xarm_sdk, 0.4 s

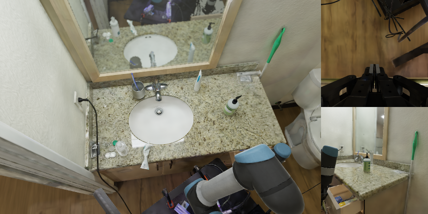R 452 -32 -73, -12 -20 -97, -85 53 0, 1. Camera -154 208 1213, 29 35 -89, 77 -64 0
arm.set_servo_cartesian([452.0, -31.7, -72.6, -179.9, -13.3, -122.2])
arm.set_gripper_position(12)

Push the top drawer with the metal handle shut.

arm.set_servo_cartesian([466.5, -7.6, -74.9, -180.0, -6.3, -122.2])
arm.set_gripper_position(4)
